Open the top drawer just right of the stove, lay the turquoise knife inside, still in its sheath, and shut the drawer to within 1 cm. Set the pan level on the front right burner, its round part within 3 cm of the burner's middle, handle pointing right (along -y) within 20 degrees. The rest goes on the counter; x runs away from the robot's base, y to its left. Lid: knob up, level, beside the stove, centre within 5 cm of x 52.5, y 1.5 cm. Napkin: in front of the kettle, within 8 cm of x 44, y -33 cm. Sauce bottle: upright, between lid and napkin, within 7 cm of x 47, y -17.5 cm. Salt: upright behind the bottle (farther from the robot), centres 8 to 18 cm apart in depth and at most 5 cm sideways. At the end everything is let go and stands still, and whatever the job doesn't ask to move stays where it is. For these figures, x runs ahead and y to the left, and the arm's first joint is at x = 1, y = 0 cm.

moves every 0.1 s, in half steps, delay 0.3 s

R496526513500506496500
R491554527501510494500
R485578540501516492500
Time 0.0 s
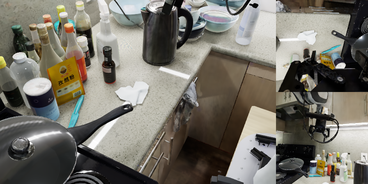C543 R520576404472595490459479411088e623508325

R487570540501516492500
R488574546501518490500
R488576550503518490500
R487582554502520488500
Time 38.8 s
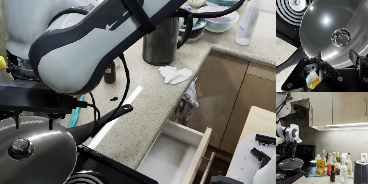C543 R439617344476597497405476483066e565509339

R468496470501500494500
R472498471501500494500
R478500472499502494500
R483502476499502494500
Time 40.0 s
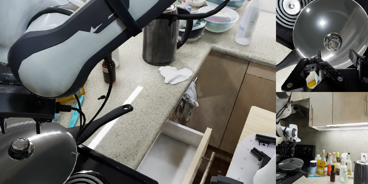C543 R434616340478598497404478482066e560511340

R502498502
R504498501
R504498501
R504498501
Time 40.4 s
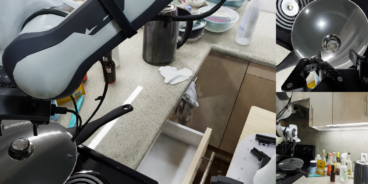C543 R433616340478598497404478482066e559512340

R504498501
R504498501
R504498501
R504498501
R504498501
R504498501
R504498501
R504498501
R504498501
R504500501
R504500500
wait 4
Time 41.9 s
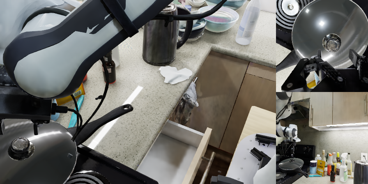C543 R434616340478598497404478483066e560512340

hold
R494522499
R490540497
R485552496
R479556495
R477544495
R475538495
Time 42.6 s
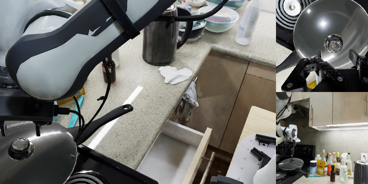C543 R435618340480598498404480482066e559512340

R475532495
R475530495
R475530495
R475530495
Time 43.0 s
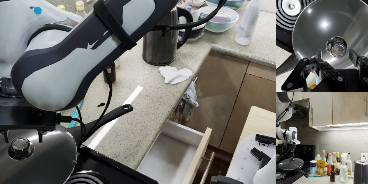C543 R434624340480598497404480481066e557513341

R475530495
R475530495
R475524497
R475518497
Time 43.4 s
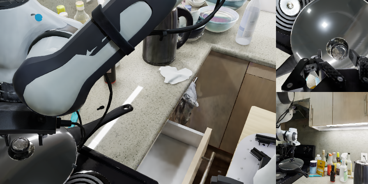C543 R434626339480598497404480481066e555514342

R478514499
R478512499
R478510499
R478510499
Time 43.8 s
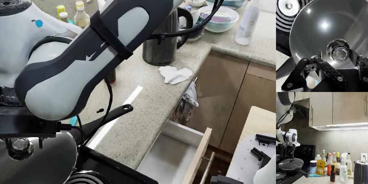C543 R433628339480598497404480481066e554515342

R480510499500502502460
R484508500500500500460
R488504501500500500460
R494500501500500500460
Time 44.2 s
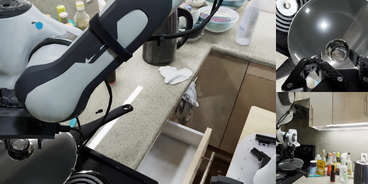C543 R432629339479598497404479482064e553515342

R498498502500500500460
R504500501500500500460
R504500501500500500460
R504500501500500500460
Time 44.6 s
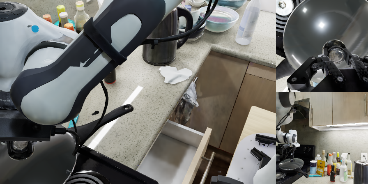C543 R430629339478598497404478482041e552516342

R504500501
R504500500
R504500500
R504500501
R504500501
R504500500
R504500500
R504500500
R504500500
R504500500
R504500500
R504500500
R504500500
R504500500
R519458510
R534418518500500498490
R553418540
R570424558501498496490
